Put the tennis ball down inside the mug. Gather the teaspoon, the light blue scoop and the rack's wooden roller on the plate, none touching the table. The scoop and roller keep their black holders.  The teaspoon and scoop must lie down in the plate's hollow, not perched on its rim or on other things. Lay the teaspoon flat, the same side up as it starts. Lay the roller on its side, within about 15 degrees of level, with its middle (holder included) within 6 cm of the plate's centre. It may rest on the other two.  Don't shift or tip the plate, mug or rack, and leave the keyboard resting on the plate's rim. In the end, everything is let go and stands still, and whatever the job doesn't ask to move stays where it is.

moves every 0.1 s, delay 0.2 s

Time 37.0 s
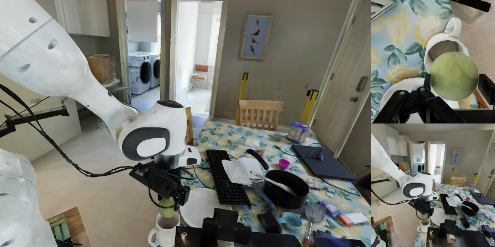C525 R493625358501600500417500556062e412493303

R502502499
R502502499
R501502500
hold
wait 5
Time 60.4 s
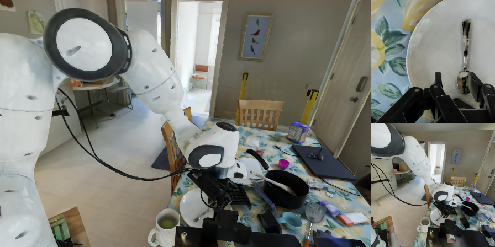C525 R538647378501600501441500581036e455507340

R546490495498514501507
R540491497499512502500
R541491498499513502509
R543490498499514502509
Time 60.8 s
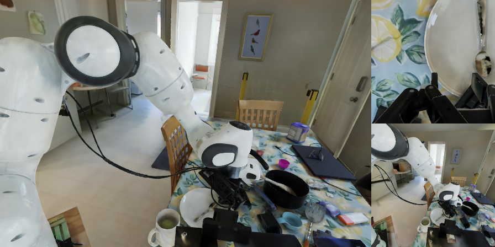C525 R550645375502600500450501587045e459510342

R548489498500515501507
R540489500500513501500
R542489499500513501509
R544488499499514502509
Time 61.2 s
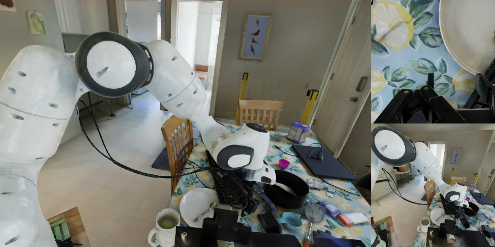C525 R560645374501600500459500591055e465515343

R547487499499514502509
R541487500499512501500
R538488500499511501509
R532489501500511501509
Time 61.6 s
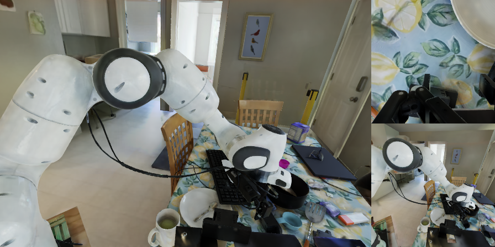C525 R572645372501600500469500595064e471521344

R529488502500510501507
R525487502500509501500
R521486502499508501500
R518485502499507501500
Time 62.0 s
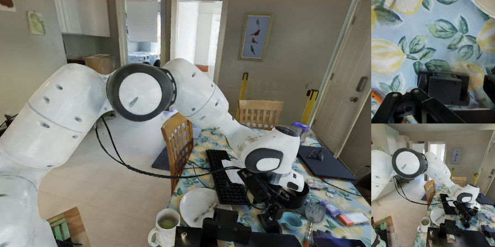C525 R581646371501600500477500597073e476527345

R515485502499506501500
R513485502499506501500
R512485502500506502500
R512485502500506502500
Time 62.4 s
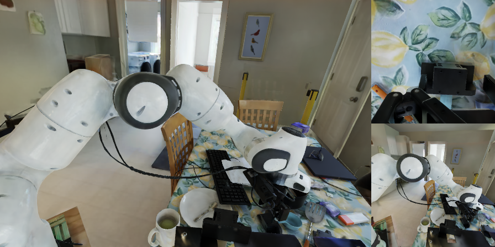C525 R586646371501600500481500598072e479531345

R510485502500505501500
R507485502499504501500
R504485503499503501500
R502485503499503501500
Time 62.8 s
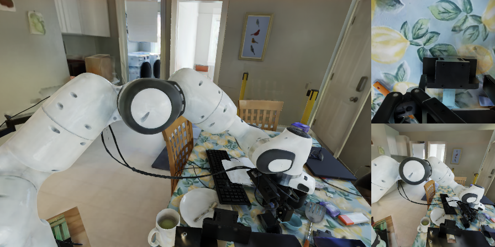C525 R589646371501600500484500599072e480533345

R501484502499503501500
R500484502499503501500
R500485502
R499489501
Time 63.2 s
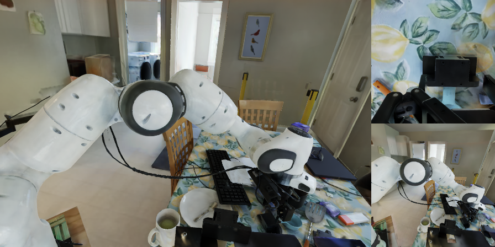C525 R589645371500600500485500599072e481534345

R498493500
R497497499
R497499499
R497499499
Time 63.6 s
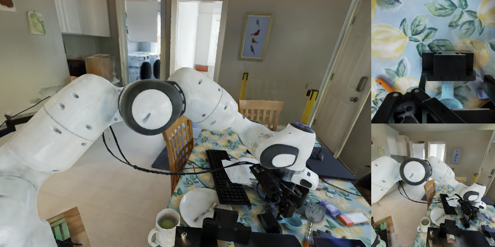C525 R590642372500600500487500599072e481534345

R497499498
R498499498
R498500498
R497500498
R498501498
R498500499
hold
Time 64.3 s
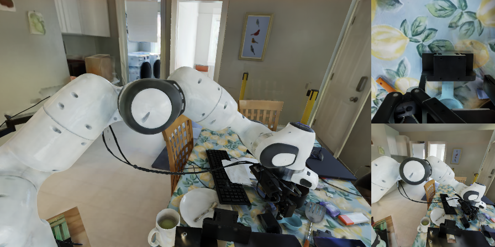C525 R589642371500600499487501599072e480533345

hold
hold
hold
hold
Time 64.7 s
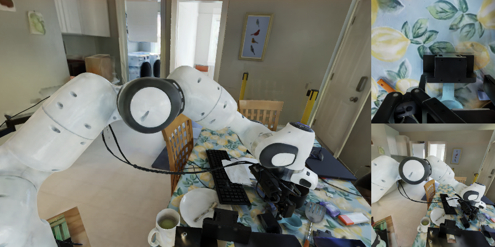C525 R589642371500600499486501599072e480533345

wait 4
R502510501
R501519501
R502528502
R503533502
R504533503
R505530503
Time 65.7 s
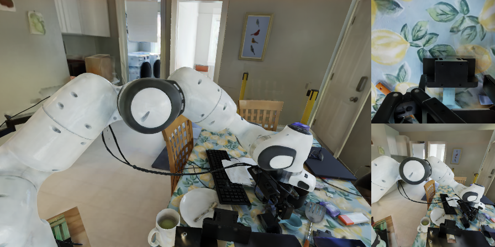C525 R588645371499600499486501599072e480534346

R506522503
R507518503
R507515503
R507515503
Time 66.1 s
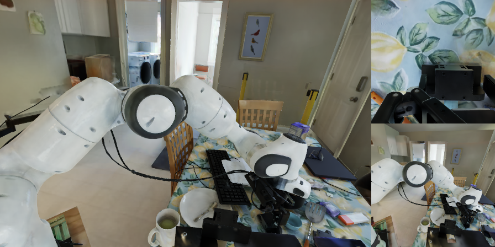C525 R587653371499600498486502599072e482537347

R507515503
R507516503
R507516504
R507513504
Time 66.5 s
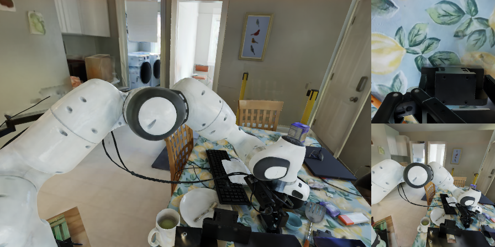C525 R587655371499600497486503599072e482538347

R508510504
R508508504503501499500
R508507504503501499500
R508506504503501499500
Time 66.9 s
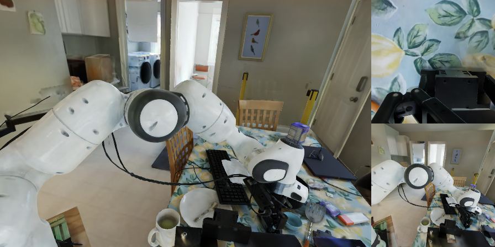C525 R587657371499600497486503599072e483539347

R507506504
R507506503
R506505503
R505503502
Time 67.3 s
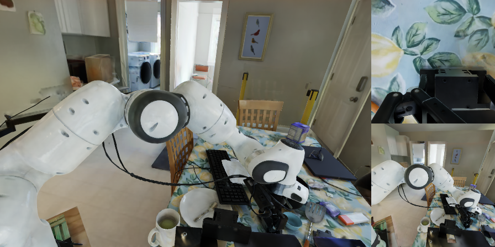C525 R587658371500600498486502599072e483539347

R503501502
R502499502
hold
hold
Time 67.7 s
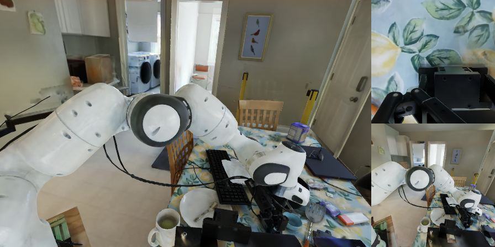C525 R589659372500600500487500599072e484541347

R498499499
R498500499
R498500499
R498500499
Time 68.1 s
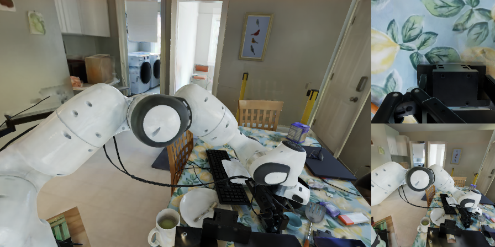C525 R589659372501600500486500599072e484541347

R498500499
R498500499
R498500499
R498500499500500501460
R498500499500500501460
R498500499500500501460
R498500499500500501460
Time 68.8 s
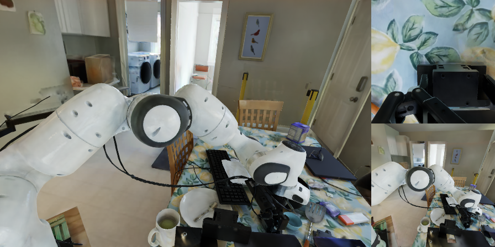C525 R589659372501600500486500599059e484541347

R498500499500500501460
R498500499500500501460
R498500499500500501460
R498500499
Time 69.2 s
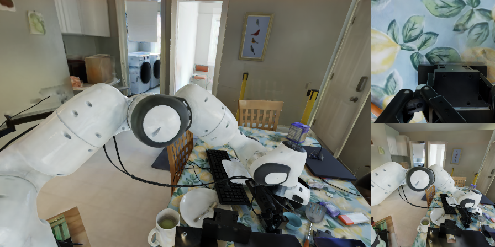C525 R589659372501600500486500599054e484541347

hold
hold
hold
R498490499
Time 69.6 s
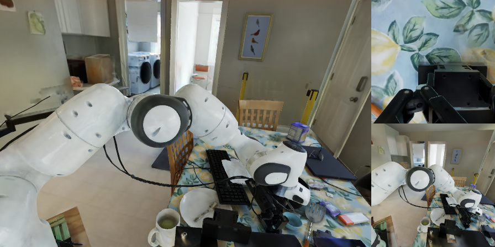C525 R589659372500600500486500599054e484541347

R496480497
R495466495
R494452493
R494451491
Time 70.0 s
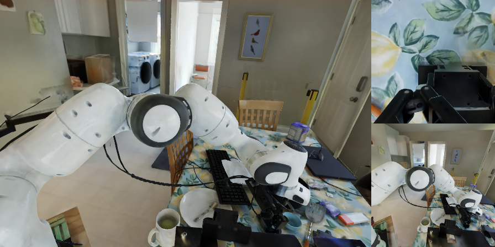C525 R588658372499600500486500599054e484540346

R492456491
R493471491
R494483493497499498490
R495492493497499498490
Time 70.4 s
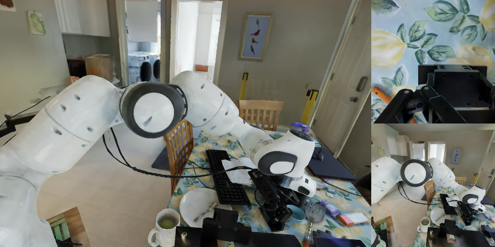C525 R588646371498600502487497599054e481534344

R497495494497499498490
R498495495497499498490
R499493496497499497490
R500493497497500497490
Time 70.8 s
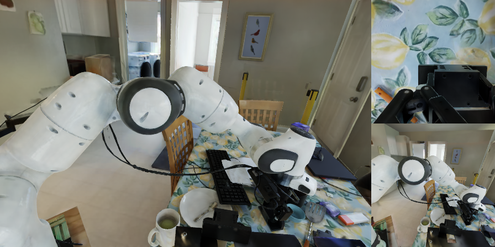C525 R587645370498600502487498599054e480532344

R501494499498500497490
R502497500
R502500500
R502502499
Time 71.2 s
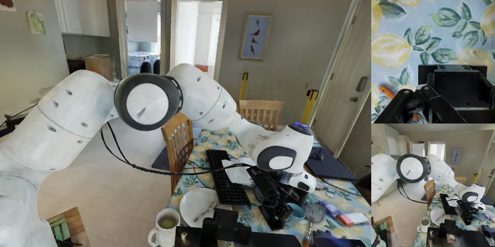C525 R586643369499600500485500599054e479531344

R502502499
R502501500
hold
hold
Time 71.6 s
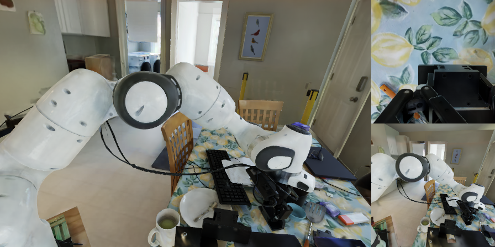C525 R586643369500600499486501599054e479530344

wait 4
R492500505500504500490
R483500508500508500490
R469500513500513500490
R457499515500517501490
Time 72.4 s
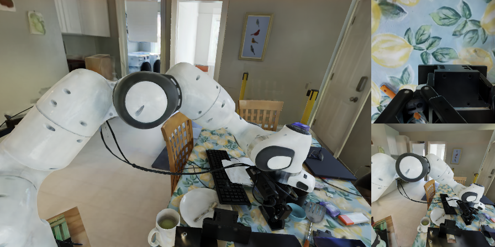C525 R586643370501600499489501599054e477529345

R456497513501516501490
R452495513501517501490
R450495511502519500490
R452495510502519500490
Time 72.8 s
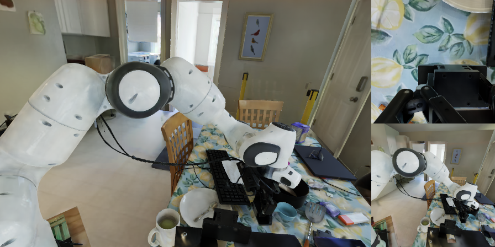C525 R576644376500600498505502600054e472525348

R449496511502519501490
R448496512502520501490
R451496512502519501490
R450495513502519500490
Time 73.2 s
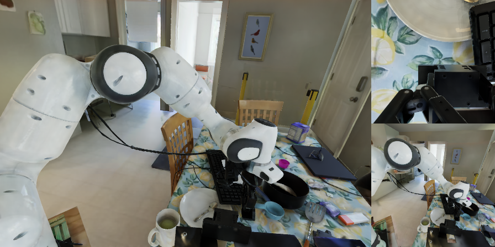C525 R564644380500600498523502597054e465518349

R450495513502520500490
R453495511502519500490
R452495512502519500490
R451495512502520500490
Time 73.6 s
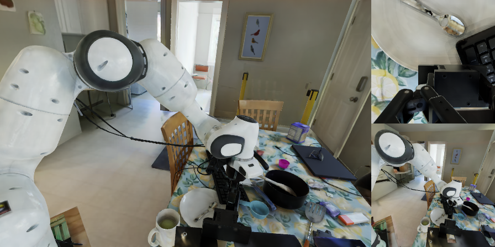C525 R551643385500600498542502591054e457513350

R455495511502518500490
R453494511501519500490
R453494511501519500490
R456494510501518500490
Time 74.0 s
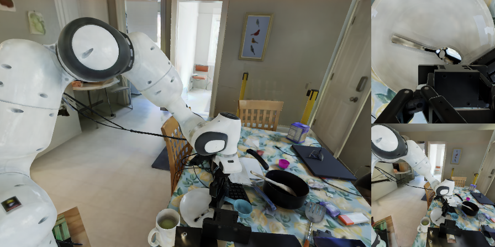C525 R539643389500600499556501583054e451509349

R460503509501516500490
R466510506501514500490
R473514504501512500490
R484517501501509500490
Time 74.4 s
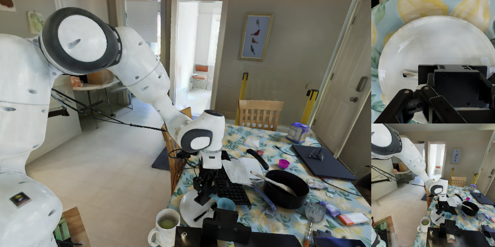C525 R527644394500600499569501572054e445506349

R492517500502505500490
R498517501502503500490
R500516501502502501490
R501515502
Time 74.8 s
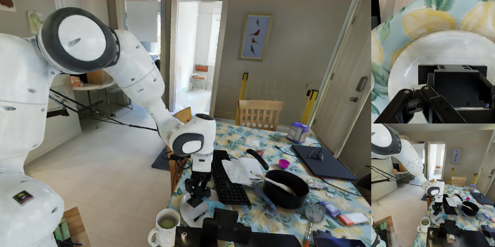C525 R521648394500600498575501567054e444506350

R502512503
R503512503
R503511503
R504512503
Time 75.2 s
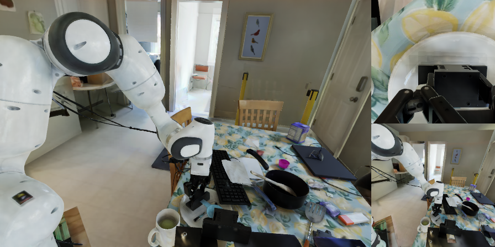C525 R521652394500600498576501565054e445508352

R504511503
R504508503
R504506504
R504504504
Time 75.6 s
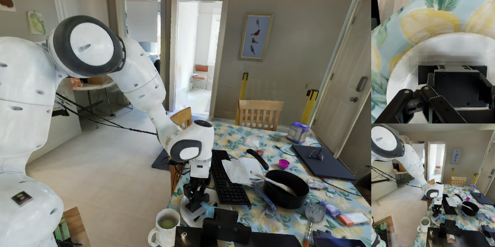C525 R521655393500600498576501565054e445509353

R504503505
R504503504
R505502504
R504502503
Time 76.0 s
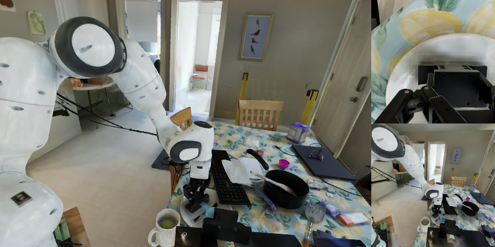C525 R521655394500600499576501565054e446509353

R503501502
hold
hold
hold
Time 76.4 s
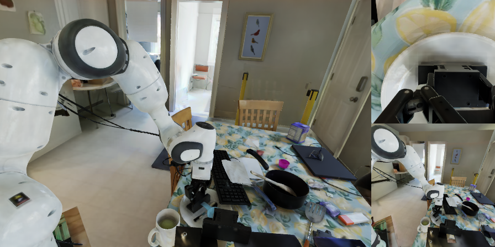C525 R522655394500600500575500566054e447510353

hold
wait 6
R498500499500500500517
R498500499500500500517
R498500499500500500517
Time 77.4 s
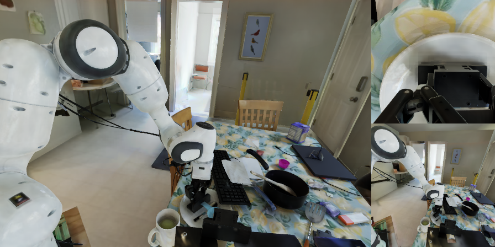C525 R522656395500600500575500566054e447510354

R498500499500501500513
hold
hold
hold
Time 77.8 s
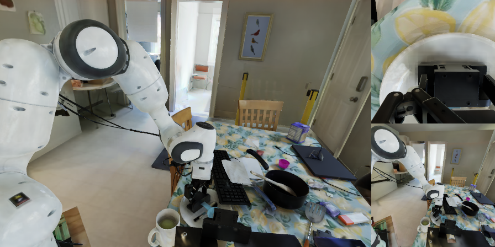C525 R522656395500600500575500566071e447510354

hold
hold
hold
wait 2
R500486501
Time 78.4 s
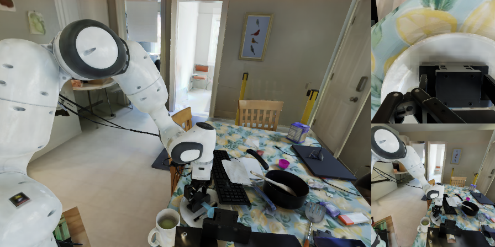C525 R522656394499600500576501565072e447510354

R500474501
R501453496498501499500
R500437489495502499500
R500430477489506498500
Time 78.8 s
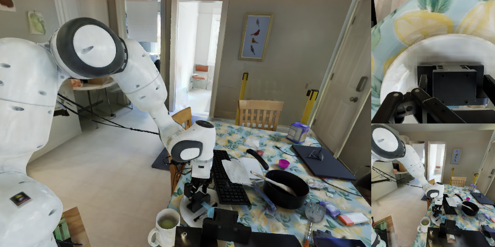C525 R522652396501600500576499565072e445507351

R499430468485510496500
R500441461481513495493
R501452458480515494493
R504461458478516493492
